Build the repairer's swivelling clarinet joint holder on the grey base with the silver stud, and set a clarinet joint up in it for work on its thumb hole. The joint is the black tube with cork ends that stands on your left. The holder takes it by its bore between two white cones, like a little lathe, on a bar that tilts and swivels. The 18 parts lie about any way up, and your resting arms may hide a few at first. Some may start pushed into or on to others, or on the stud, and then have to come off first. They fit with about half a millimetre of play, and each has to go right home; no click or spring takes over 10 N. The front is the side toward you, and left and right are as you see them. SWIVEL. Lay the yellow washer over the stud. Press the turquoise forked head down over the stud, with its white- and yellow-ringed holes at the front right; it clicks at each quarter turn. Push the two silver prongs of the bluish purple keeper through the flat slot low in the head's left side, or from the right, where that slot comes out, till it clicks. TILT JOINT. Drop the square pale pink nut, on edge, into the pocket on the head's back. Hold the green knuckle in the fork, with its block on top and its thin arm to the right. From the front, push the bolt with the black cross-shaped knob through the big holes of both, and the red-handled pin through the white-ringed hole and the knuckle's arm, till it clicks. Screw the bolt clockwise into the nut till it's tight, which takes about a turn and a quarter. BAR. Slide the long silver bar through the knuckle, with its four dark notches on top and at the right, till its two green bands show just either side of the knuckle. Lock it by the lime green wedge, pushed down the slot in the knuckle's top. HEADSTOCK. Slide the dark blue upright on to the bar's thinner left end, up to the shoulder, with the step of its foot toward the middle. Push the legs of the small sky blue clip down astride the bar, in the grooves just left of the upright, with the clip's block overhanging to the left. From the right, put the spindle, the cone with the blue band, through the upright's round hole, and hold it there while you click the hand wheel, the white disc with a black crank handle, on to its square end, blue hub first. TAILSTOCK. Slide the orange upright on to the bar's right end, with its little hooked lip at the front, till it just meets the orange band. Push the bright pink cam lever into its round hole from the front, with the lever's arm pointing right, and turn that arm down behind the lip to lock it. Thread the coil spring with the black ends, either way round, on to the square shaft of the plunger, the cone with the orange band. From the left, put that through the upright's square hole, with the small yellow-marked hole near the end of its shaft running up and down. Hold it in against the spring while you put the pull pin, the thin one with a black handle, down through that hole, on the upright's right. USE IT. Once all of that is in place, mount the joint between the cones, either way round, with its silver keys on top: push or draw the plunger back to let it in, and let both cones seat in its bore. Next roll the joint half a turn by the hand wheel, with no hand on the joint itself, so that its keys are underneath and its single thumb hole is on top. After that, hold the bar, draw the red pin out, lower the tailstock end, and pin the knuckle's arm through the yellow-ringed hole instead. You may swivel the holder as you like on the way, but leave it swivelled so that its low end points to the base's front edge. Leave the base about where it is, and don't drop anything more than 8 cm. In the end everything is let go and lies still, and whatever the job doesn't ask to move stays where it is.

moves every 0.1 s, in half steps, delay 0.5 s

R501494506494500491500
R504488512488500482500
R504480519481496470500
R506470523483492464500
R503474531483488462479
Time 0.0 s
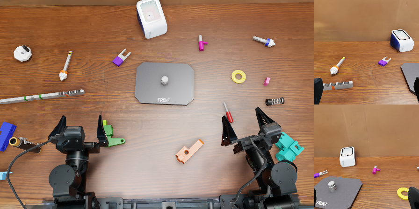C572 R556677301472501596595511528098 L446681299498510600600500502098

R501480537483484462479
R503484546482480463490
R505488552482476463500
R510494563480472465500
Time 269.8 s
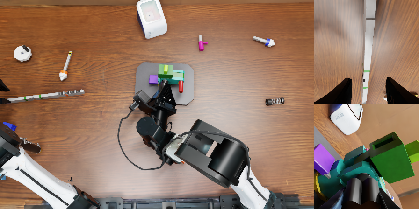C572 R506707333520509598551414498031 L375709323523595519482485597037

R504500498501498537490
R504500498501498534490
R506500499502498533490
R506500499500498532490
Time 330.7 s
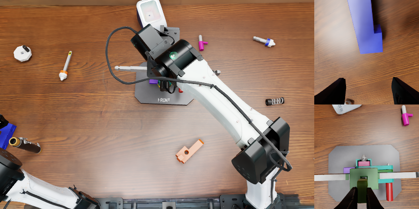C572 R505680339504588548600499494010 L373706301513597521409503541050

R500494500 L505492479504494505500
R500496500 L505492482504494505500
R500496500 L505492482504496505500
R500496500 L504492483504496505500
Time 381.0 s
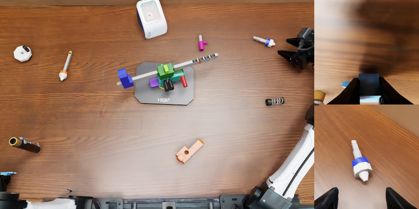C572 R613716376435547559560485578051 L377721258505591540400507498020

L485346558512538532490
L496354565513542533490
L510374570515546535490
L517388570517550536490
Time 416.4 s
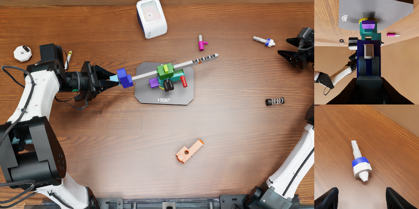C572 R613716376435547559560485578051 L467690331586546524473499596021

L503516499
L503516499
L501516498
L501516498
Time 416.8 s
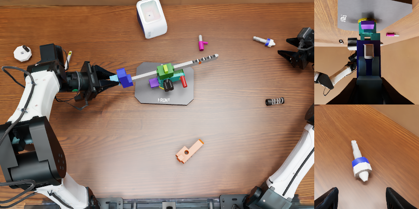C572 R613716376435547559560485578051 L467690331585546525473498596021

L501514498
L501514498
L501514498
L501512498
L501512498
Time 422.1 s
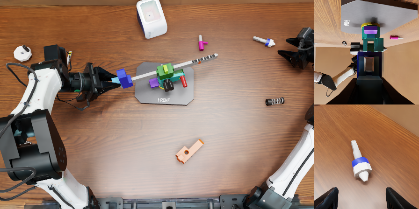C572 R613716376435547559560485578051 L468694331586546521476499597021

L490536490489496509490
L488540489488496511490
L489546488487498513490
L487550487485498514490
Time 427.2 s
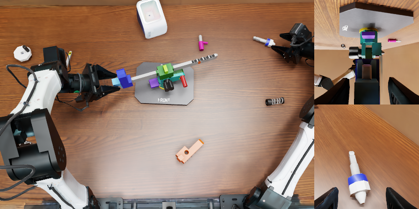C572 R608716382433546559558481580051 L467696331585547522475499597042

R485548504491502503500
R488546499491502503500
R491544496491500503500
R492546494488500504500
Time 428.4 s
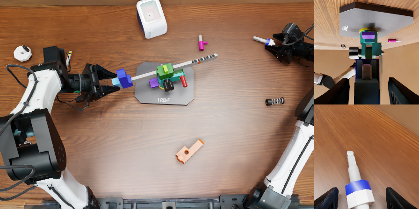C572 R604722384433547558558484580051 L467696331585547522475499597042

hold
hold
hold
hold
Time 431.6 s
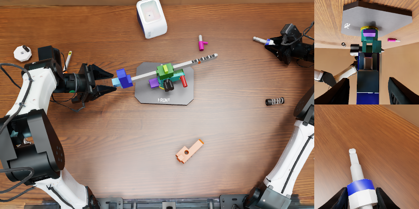C572 R604723383433549556559489580030 L464693330585547522474502597042

R562438491520506509490 L467520499506508519500
R552450487519504511490 L470526501507510522500
R558452482519504511490 L469532503506512526500
R571448478521506512490 L462538506507512529500
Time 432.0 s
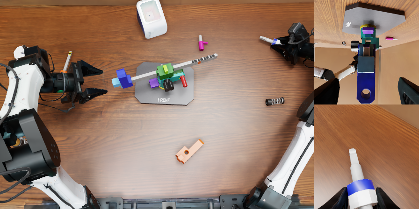C572 R611719382436549559562489577030 L457690329585548522474500597072

R560448483520504509490 L467534502503510524500
R565444476522506507490 L469536503502510526500
R563442475522506507490 L467536506502512528500
R568438471523506509490 L464540510503512531500
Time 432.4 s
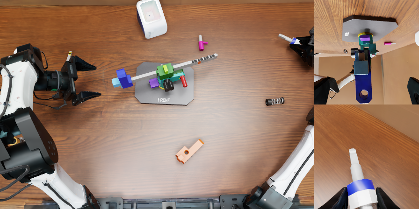C572 R624714380439545566568487572030 L452691330581555522479493597084

R556442478523504506490 L472534505503510524500
R549424478528500505490 L467538509502510528500
R538408483533498501490 L461540515506512533500
R531404487534496499490 L460540516506512533500
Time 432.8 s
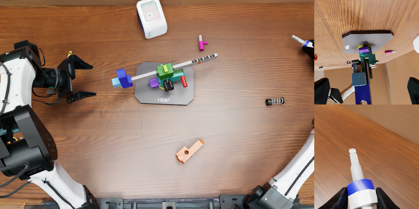C572 R634713376442541571573487567030 L448694332575563520485486598084

R498402503533490498490 L461538515505512532500
R466396518531486494490 L460538516503512534500
R443386534531482490490 L459538518503512534500
R440390527526482494490 L467534513502510528500
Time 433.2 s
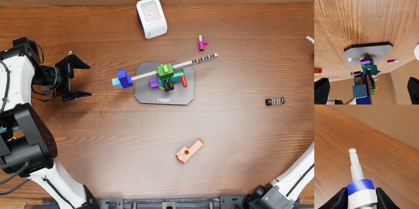C572 R644709372445535575576485563030 L444697333567571519491483598084

R428384531524480493490 L465532515502512528500
R428380528526480491490 L463532518503512531500
R422378529528480488490 L457534524505512535500
R439386521527484489490 L467530516502510528500
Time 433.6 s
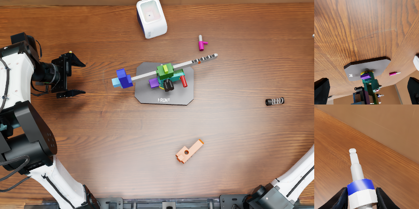C572 R645705372444529578575478562030 L438701336557580519498478597084

R434388518524484493490 L465528515501510530500
R428394516523484491490 L460528519502510533500
R418396517522482493490 L454530524502510536500
R433402513519486496490 L467528516500510529500
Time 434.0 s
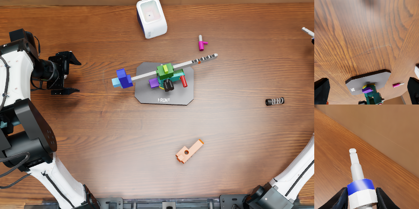C572 R635701378439528574569474567030 L433703339547586520505475597084

R430400510521486495490 L465528515499510530500
R427402508518486495490 L461526522502510533500
R419398508518484495490 L453526526503510538500
R432404507518486495490 L464524517500508529500
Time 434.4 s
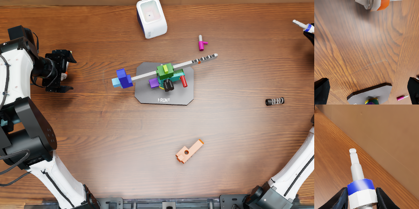C572 R625696382435526571563466570030 L427705342536591522511473595084

R429404505519486494490 L463524516499508530500
R428406502519486494490 L458522522499508533500
R418404502519486494490 L450522527500508539500
R434408501516488494490 L463520518499506530500
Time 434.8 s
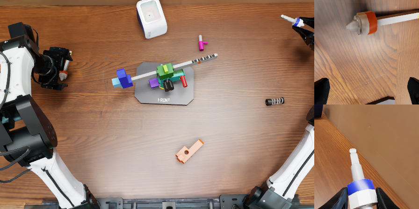C572 R614692386431525568557462573030 L422708345526594523518472594084

R430408496516488494490 L462520517497506532500
R429408495519488494490 L456520521499506533500
R419404495522486493490 L449520528500506539500
R432406493518488495490 L462518517499506530500
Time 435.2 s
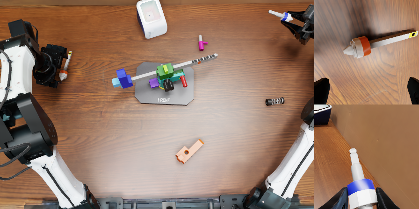C572 R603688388427524563551457575030 L416709349514596525524473593084

R429408487517488497490 L460518516496504531500
R427410486519488496490 L458516519498504535500
R418408485519486496490 L450518527497504539500
R432412485517488497490 L463516516495504533500
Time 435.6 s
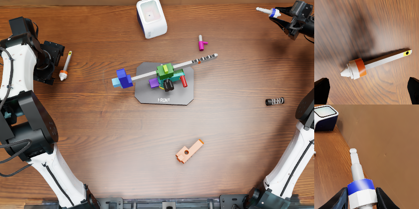C572 R592685390424524560545453576030 L411710352501596527529474592084

R430412481517488497490 L461514515495502533500
R430412479519488496490 L456510518497502537500
R420410475519486496490 L451508522497502539500
R434414476518488498490 L462510513496502531500
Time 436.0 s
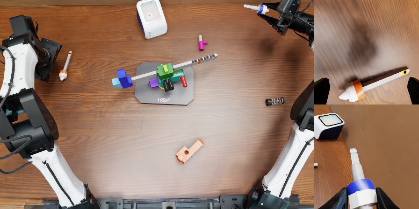C572 R581682390420523556539449577030 L405712356489595529534476591084

R432412475518488498490 L462510513495500533500
R430412471520488499490 L458506515495500535500
R421410467520486499490 L453506519495498540500
R437416469517488500490 L465506512493498532500
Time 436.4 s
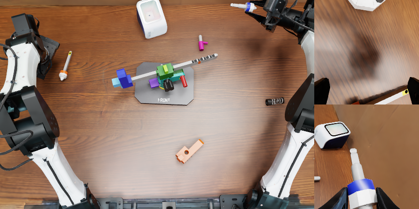C572 R570678389418523552533446577030 L399712359476592530538480591084

R434416465517488500490 L464502510495498533500
R434416462519488501490 L460498512495496535500
R423414460519486501490 L457496514495496540500
R438418463516488501490 L468506507490496532500
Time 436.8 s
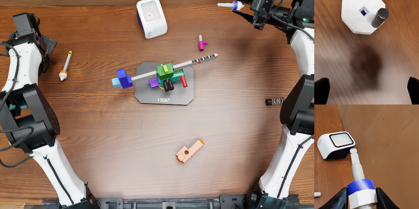C572 R558675388415522547527441576030 L393712362464588531540484590084

R438416460517488500490 L473504504491496530500
R437418454519488501490 L472498505494494530500
R427414450522486500490 L469494506494494530500
R440420457518488502490 L477502501491494523500
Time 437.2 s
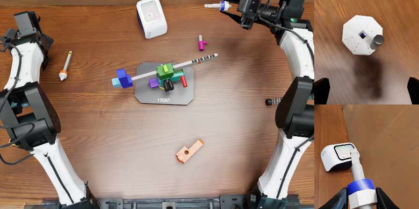C572 R547672385412521543522438575030 L388711365452582532541489591084

R442420453518488502490 L486506500493496517500
R443422449518490502490 L493504500495498514500
R433420442519488504490 L496504499495498511500
R445422450518488502490 L498508496493498510500
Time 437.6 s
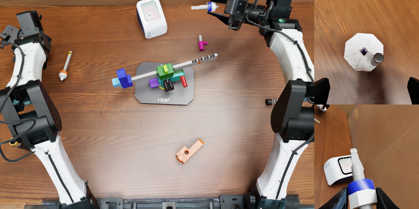C572 R537668381410520538517435574030 L384710366442575531540494591084

R447422447517488504490 L499508497494498508500
R447424442517488504490 L501508498495498507500
R437422433518486505490 L499508497
R449424443517488504490 L498504499
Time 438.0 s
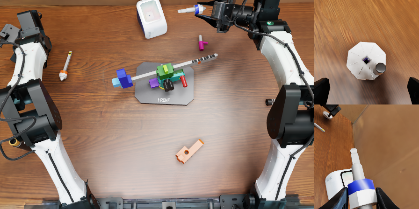C572 R526665377408518534512431571030 L381710367438572530540497592084

R451424440517490504490
R452426436517490504490
R443424427518488505490
R456428441517488507490
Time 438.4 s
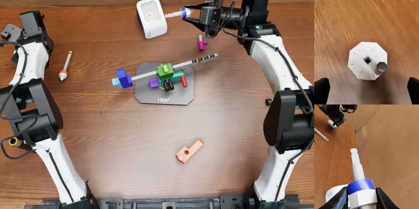C572 R517662371406517528508428569029 L382711367435571528539500592084

R458428437517488507490
R460432431514488507490
R450428420517486507490
R461428432514490507490
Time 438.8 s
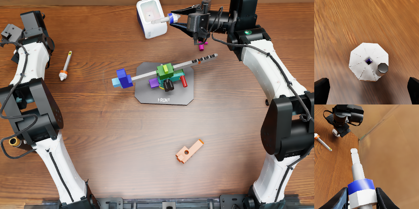C572 R507659364404515523504425566029 L381710367434570527539501592084

R465428430516490509490
R466432426516490509490
R458434416514486507490
R467436431513488506490
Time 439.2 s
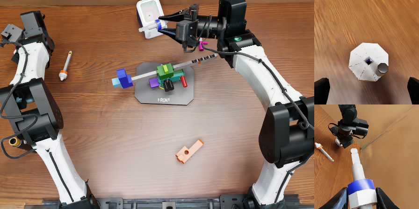C572 R499656356402513518501422562029 L381711367434570527539501592084

R473434430516490509490
R474434421518490510490
R466434409517486511490
R476436425513488509490
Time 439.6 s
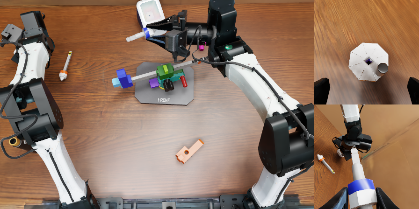C572 R491653347401511512498419559029 L381711367434570527539501592084

R480438426513490509490
R482442420513490509490
R475440405514486512490
R484440424512490511490
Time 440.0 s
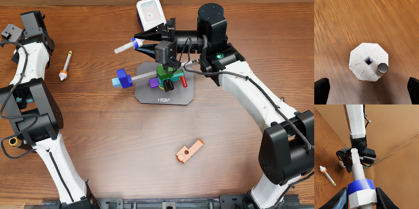C572 R484650338401508506496416555029 L381711367434570527539501592084

R489446424512490511490
R489450420512490511490
R482452403513488513490
R490450423511490512490
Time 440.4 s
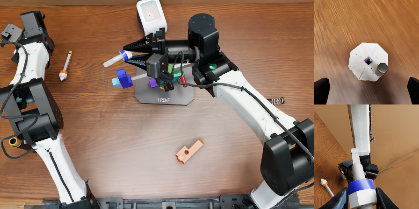C572 R478647328400506499495414551029 L381711367434570527539501592084

R499478434506496509490
R505506443504502508490
R505508450503502507490
R515508489499510502490
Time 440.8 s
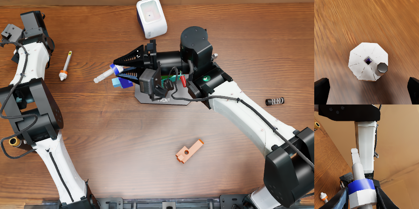C572 R473645317400503493494412547029 L381711367434570527539500592084

R527504524499516502490
R536512544497520501490
R532508539499516502490
R533520547496518499490
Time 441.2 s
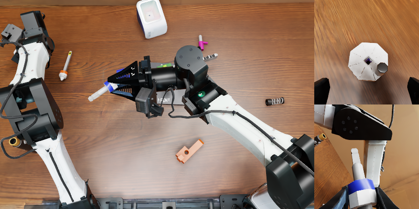C572 R470649308401501489494411545029 L381711367434570527539500592084

R534532553492518497490
R539544563489520495490
R532528546492516497490
R532526541494516498490
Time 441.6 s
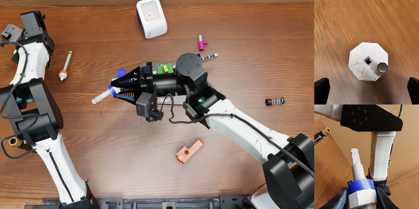C572 R472654310400503495495412547029 L381711367434570527539500592084

R537526545494516498490
R546538556491518496490
R538528543492514497490
R539528539494514498490
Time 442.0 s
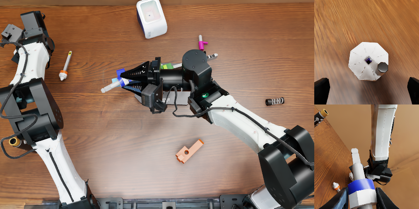C572 R477662318400506504497415552029 L381711367434570527539501592084

R541530540495516497490
R548538547493518495490
R540528537495516497490
R536522529497512498490
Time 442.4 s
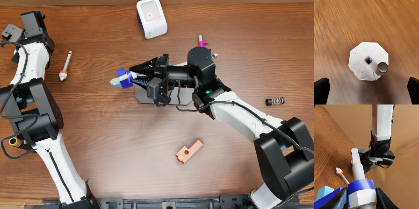C572 R481669326401510512499417556029 L381711367434570527539501592084

R530516523497510498490
R530516523498510499490
R528514519498510499490
R526512515498508499490
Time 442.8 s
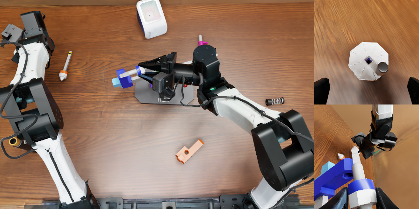C572 R487676333403514520501420560029 L381711367434570527539501592084

R521502512
R511494505
R500492500
R494494498
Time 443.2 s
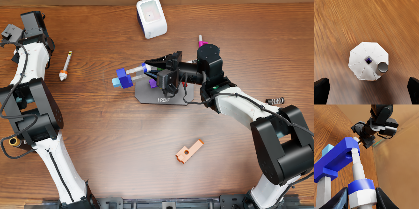C572 R490681337404516525503422563029 L381711367434570527539501592084

R491494496
R494496498
R496496499
R500496500
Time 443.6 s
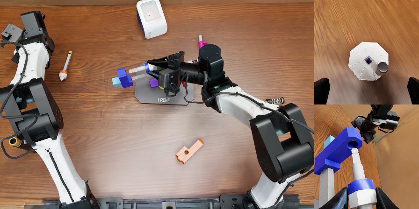C572 R492683338405518526503423564029 L381711367434570527539501592084

R500494500
R500494500
R500494500
R501494498
